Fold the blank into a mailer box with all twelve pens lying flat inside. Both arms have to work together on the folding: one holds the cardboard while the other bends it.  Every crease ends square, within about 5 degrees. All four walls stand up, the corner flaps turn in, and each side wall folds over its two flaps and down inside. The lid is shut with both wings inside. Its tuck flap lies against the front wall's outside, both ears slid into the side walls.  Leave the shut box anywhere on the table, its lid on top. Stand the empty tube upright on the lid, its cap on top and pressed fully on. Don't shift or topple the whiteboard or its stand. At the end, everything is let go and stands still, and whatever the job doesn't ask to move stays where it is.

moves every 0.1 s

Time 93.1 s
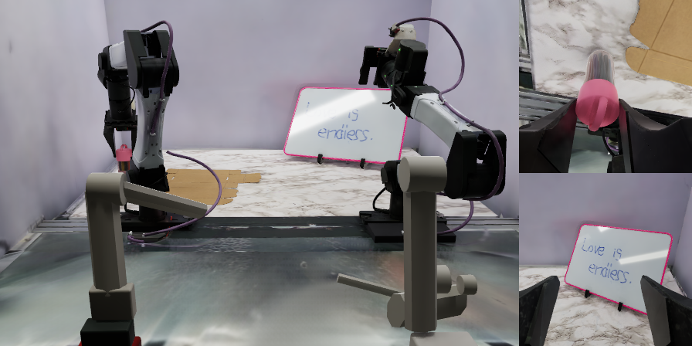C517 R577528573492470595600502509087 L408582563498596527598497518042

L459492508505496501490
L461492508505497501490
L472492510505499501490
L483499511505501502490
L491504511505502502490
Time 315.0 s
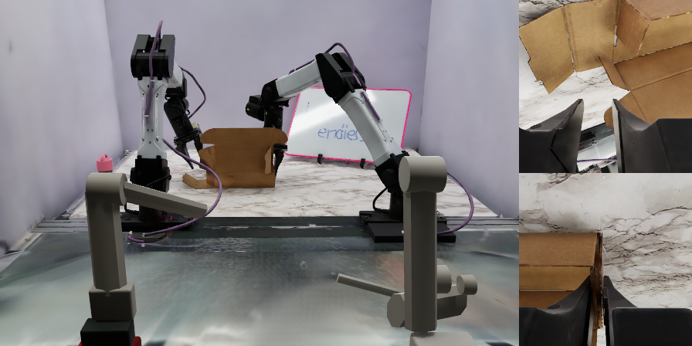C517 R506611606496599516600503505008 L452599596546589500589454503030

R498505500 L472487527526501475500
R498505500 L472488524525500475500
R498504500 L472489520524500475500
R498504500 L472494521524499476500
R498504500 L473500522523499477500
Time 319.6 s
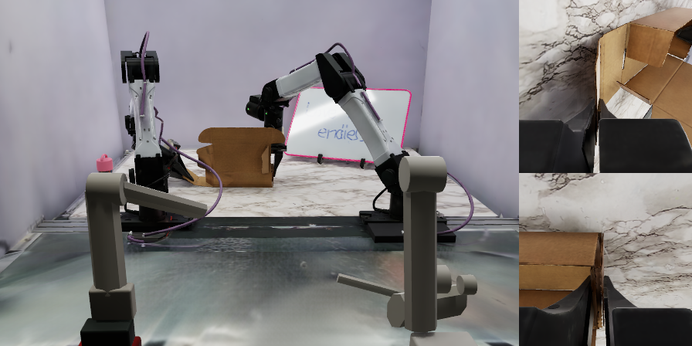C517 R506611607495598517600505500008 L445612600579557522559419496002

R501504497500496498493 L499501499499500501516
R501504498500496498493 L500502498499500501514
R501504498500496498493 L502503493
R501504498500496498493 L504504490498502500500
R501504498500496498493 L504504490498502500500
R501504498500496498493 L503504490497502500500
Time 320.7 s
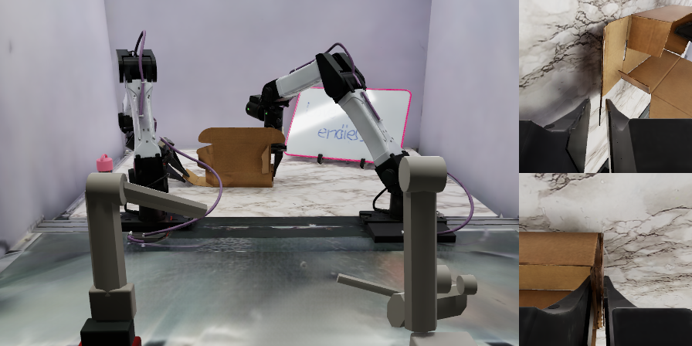C517 R506611607495598517600505500008 L440609599579556523559419498016

R501504498500496498493 L479474473495508500500
R501504498500496498493 L487480471494509500500
R501504498500496498493 L492487487492505507500
R501504497500496498493 L496494506491502514500
R501504498500496498493 L500493512491504519484
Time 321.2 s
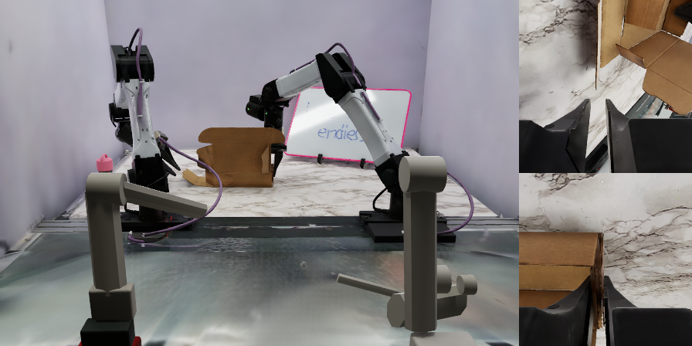C517 R506611607495598517600505500008 L435603596577561517562422498013

R501504497500496498493 L505491510491507520484
R501504498500496498493 L511498509493506521491
R501504497500496498493 L512506511496502523500
R501504498500496498493 L516513507496501523500
R501505497500496498493 L518517505496500523500
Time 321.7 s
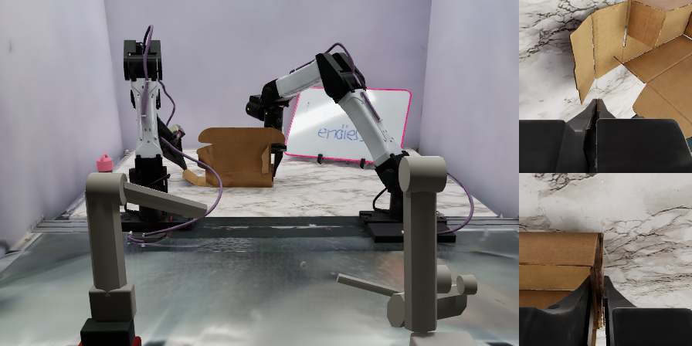C517 R506611607495598517600505500008 L444602600563578507578438494000

R501504498500496498493 L521526502496499520500
R501504498500496498493 L521534499496499517500
R501504498500496498493 L513529501498498512500
R501504498500496498493 L512524502499498508500
R501504497500496498493 L512521503499498505500
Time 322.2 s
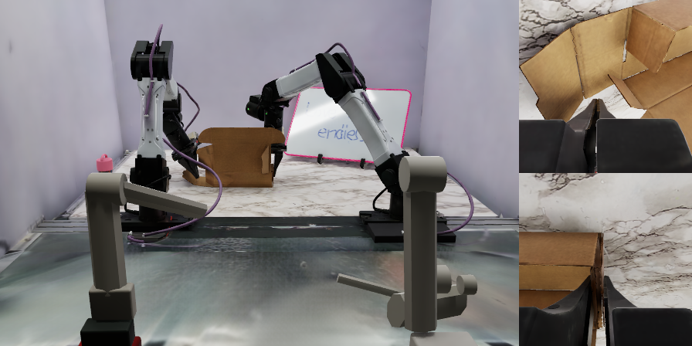C517 R506611607495598517600505500008 L453609598552585503585448494000

R501504498500496498493 L510518501498498504500
R501504498500496498493 L511515501497499503500
R501505498500496498493 L510512503495499502500
R501504497500496498493 L509511505495499502500
R501504497500496498493 L510510508495499502500
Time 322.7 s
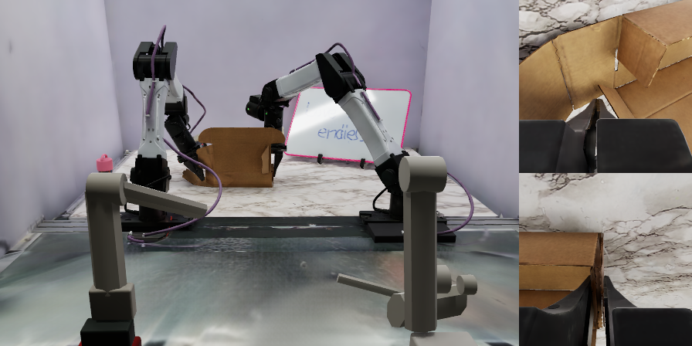C517 R506611607495598517600505500008 L457611599552585502585448494000

R501504498500496498493 L510508510496499502500
R501504498500496498493 L509507510497499502500
R501504498500496498493 L507508507498499502500
R501504498500496498493 L507509505497499502500
R501504498500496498493 L507509505497499502500
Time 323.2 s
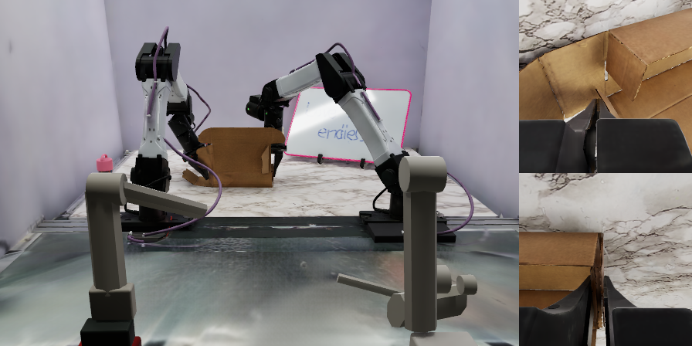C517 R506611607495598517600505500008 L460610601552585502585448494000

R501504498500496498493 L508509505497499502500
R501504497500496498493 L508509505497499502500
R501504497500496498493 L506508504498500502500
R501504497500496498493 L505508504
R501504498500496498493 L503508504
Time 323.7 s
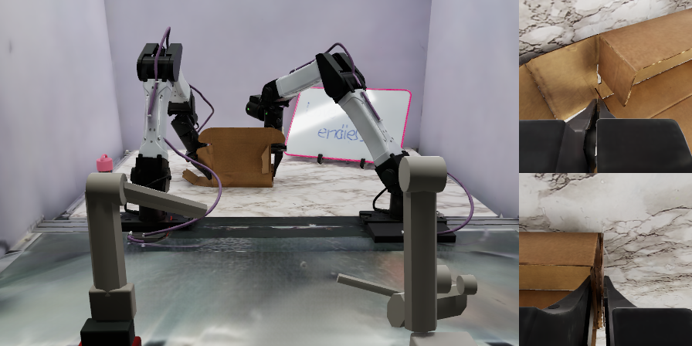C517 R506611607495598517600505500008 L462610601552585501585448494000

R501504498500496498493 L502508504
R501504498500496498493 L501509504
R501504498500496498493 L501509504
R501504498500496498493 L501508504
R501504498500496498493 L500506504
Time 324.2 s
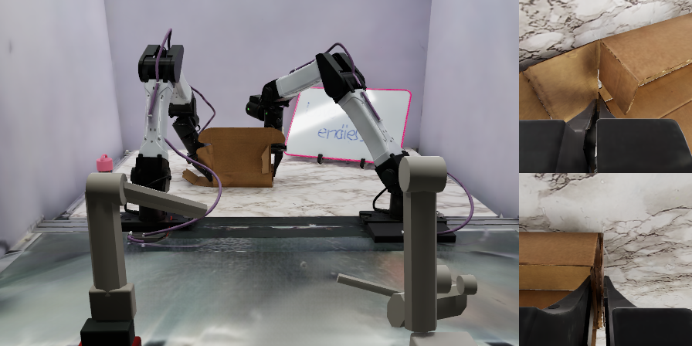C517 R506611607495598517600505500008 L463612601551586499586449495000

R501504497500496498493 L499502504
R501504497500496498493 L499500503
R501504497500496498493
R501504498500496498493
R501504498500496498493
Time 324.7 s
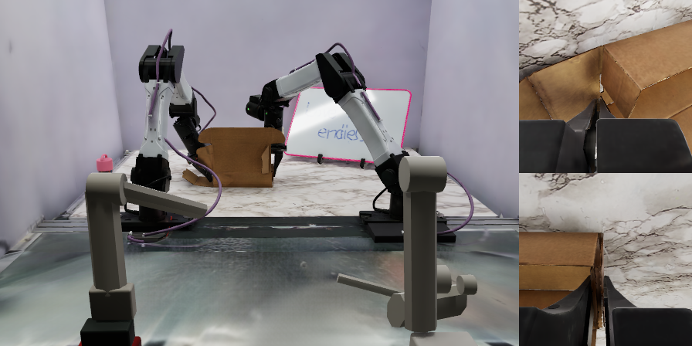C517 R506611607495598517600505500008 L462613602550586500586450495000

R501504498500496498493
R501504498500496498493
R501504498500496498493 L493492499501500498500
R501504498500496498493 L486484500502500496500
R501504497500496498493 L481465492501502489500
R501504497500496498493 L480447485501504483500
R501504497500496498493 L475443492504503482500
R501504498500496498493 L473447500508501485500
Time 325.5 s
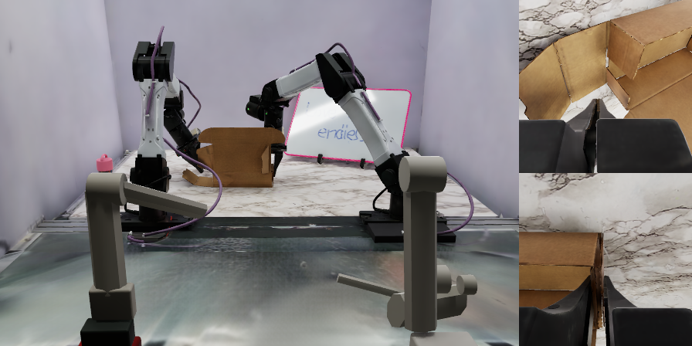C517 R506611607495598517600505500008 L454603603558581502581442494000

R501504498500496498493 L475460506508500488500
R501504498500496498493 L473472505508500485530
R501504498500496498493 L472478504509500480530
R501504498500496498493 L473488506511500477526
R501504498500496498493 L477498506511500476500
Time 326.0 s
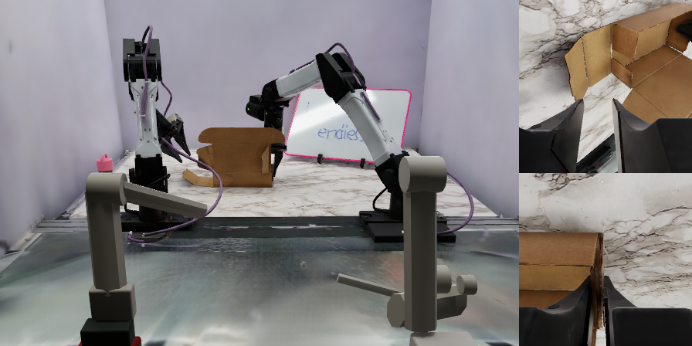C517 R506611607495598517600505500008 L440596607569571514572432490030

R501504497500496498493 L485504505511501478500
R501504498500496498493 L496500503509502483500
R501504498500496498493 L500500501505501488500
R501504498500496498493 L501501499502499491500
R501504498500496498493 L500504497500498493500
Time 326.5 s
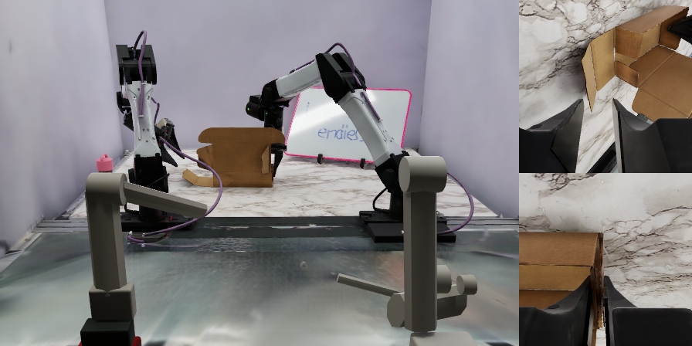C517 R506611607495598517600505500008 L436599608577562517564424487030

R501504497500496498493 L498506496498497494500
R501504497500496498493 L497507495497497495500
R501504497500496498493 L498509493496497494500
R501504498500496498493 L498510492495497495500
R501505498500496498493 L499509492495497495500
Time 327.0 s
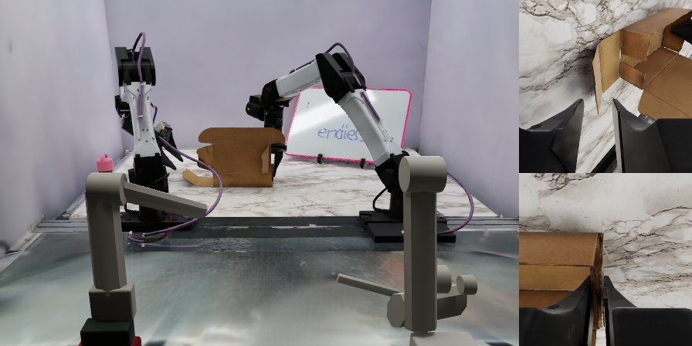C517 R506611607495598517600505500008 L435601608577561518563423489030

R501504498500496498493 L499506493496497495500
R501504498500496498493 L500504493497497495500
R501504497500496498493 L500503493497498495500
R501504497500496498493 L501502493497498495500
R501504497500496498493 L501501493497498495500
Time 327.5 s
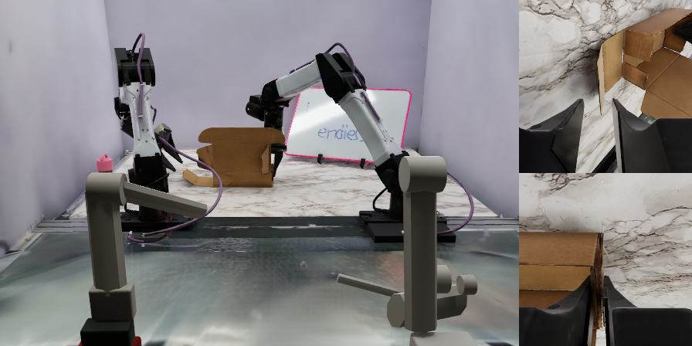C517 R506611607495598517600505500008 L434602608577561518563423490030

R501504498500496498493 L501501493497498496500
R501504498500496498493 L502500494497498496500
R501504498500496498493 L502500495498499496500
R501504498500496498493 L503498498499499497500
R501504498500496498493 L503498498
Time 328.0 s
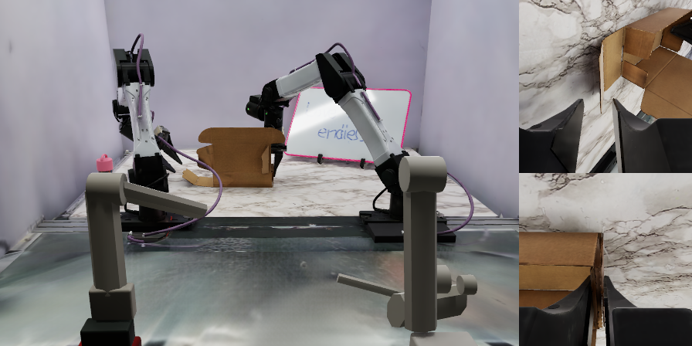C517 R506611607495598517600505500008 L434603606579559518561421492030

R501504498500496498493 L502498498
R501504498500496498493
R501504498500496498493
R501504497500496498493
R501504497500496498493
R501504497500496498493
R501504498500496498493
R501504498500496498493
R501504498500496498493
R501504498500496498493
R501504497500496498493
R501504498500496498493 L505503501
R501504497500496498493 L511508501
R501504498500496498493 L516513501501500500492
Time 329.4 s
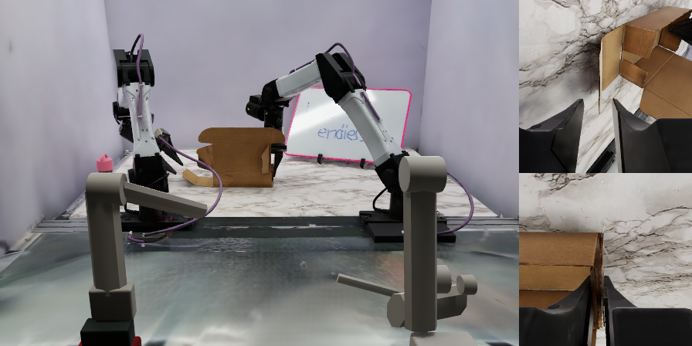C517 R506611607495598517600505500008 L435605605579558517560420496029

R501504498500496498493 L517513503502501501492
R501504498500496498493 L516510507504501501494
R501504498500496498493 L513507509505501502492
R501504497500496498493 L511505509505500501493
R501504498500496498493 L510504508505500501495
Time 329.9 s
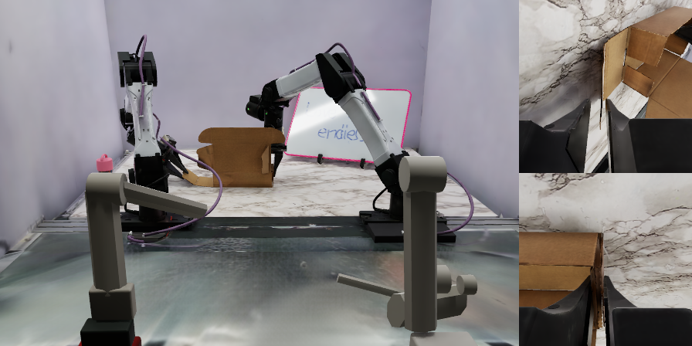C517 R506611607495598517600505500008 L440609604579559516560420497016

R501504498500496498493 L510503508505501501500
R501504498500496498493 L510503508506501501494
R501504498500496498493 L510503508506501501494
R501504497500496498493 L508502507505501501495
R501504497500496498493 L506499508505501501500
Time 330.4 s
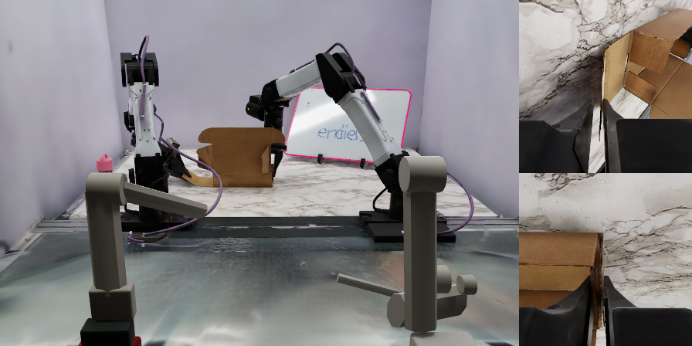C517 R506611607495598517600505500008 L443611604579559516560420498010

R501504498500496498493 L504497508505501501500
R501504498500496498493 L503497507505501501500
R501504498500496498493 L503497506505501501500
R501504497500496498493 L503497506505501501500
R501504497500496498493 L503497505504501500491
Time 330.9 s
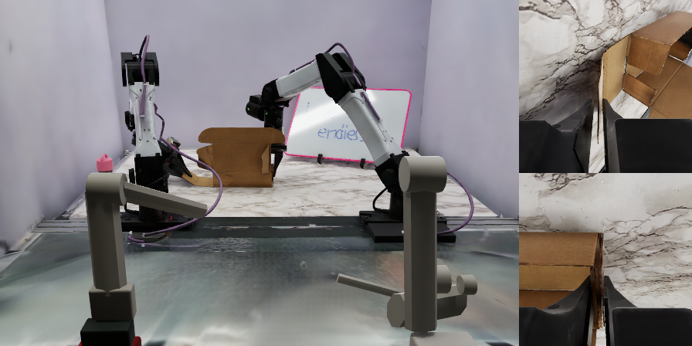C517 R506611607495598517600505500008 L443611605579559517560420496007

R501504498500496498493 L502498504503501500491
R501504498500496498493 L501500502
R501504498500496497493
R501504497500496498493
R501504498500496498493
R502504498500496498493
R501504498500496498493
R501504497500496497493
R501504497500496498493
R501504498500496498493
R502504498500496498493
R502504498500496498493
R501504498500496498493
R501504498500496498493
R501504497500496498493
R501504497500496498493
R501504497500496498493
R501504498500496497493
R501504498500496498493 L498497501500500505500
R501504498500496498493 L496494500500500510500
R502504498500496498493 L498490500500500507500
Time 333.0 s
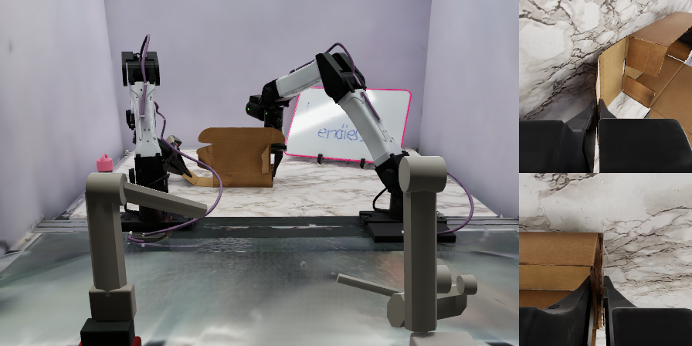C517 R506611607495598517600505500008 L444610606578560518562422493001

R502504498500496497493 L499485500500500503500
R501504498500495497493 L502481499500500505500
R501504497500495497493 L505478499499500508500
R502504498500496497493 L510473499500500515500
R502504498500496498493 L514472499500500521500
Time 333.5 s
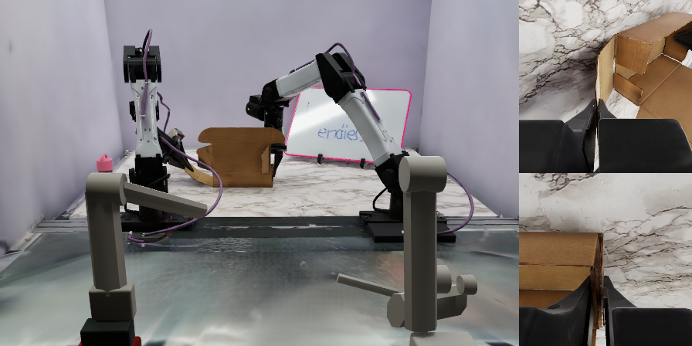C517 R506611607495598517600505500008 L446604606574565518567426493001

R502504498500496497493 L513478499499499523500
R502504498500496497493 L510487499499499523500
R502504498500495497493 L503495500499499523500
R502504498500496497493 L498499500499498523500
R502504498500496497493 L500498500499498527500
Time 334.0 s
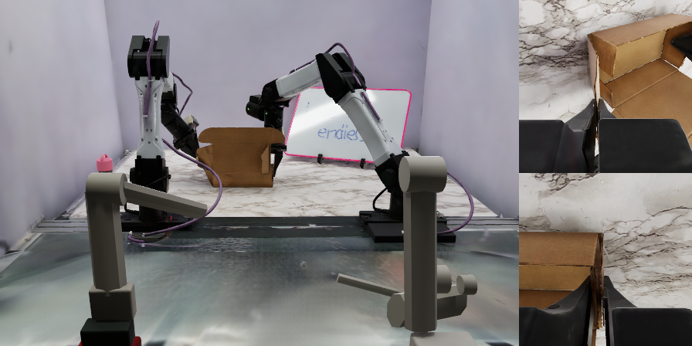C517 R506611607495598517600505500008 L455597605561577518579439492001

R502504498500496497493 L503496500500498532500
R502504498500496497493 L505497500500498535500
R502504498500496498493 L503498499500498537500
R502504498500496497493 L499499499500497537500
R502504498500495497493 L496499499500497536500
